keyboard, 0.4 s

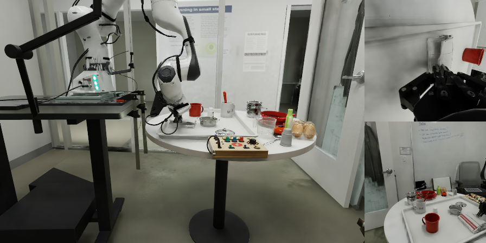R -10 243 1013, 15 71 69, 14 -71 69, 9. Camera 293, 0 24 97, 100 0 0

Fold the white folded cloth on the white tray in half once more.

> x9
